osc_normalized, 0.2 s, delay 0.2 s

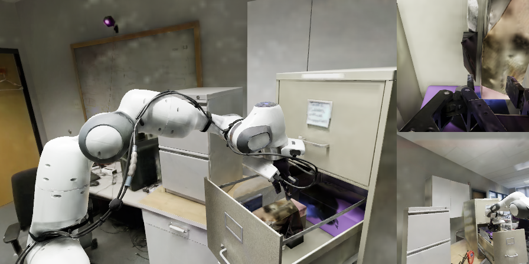R 575 -400 357, 24 -14 -96, 52 86 0, 46. Camera -168 -547 789, 80 54 -26, 54 -84 -5

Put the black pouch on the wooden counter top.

[0.012, -0.028, -0.069, 0.009, 0.003, 0.017, 0.13]
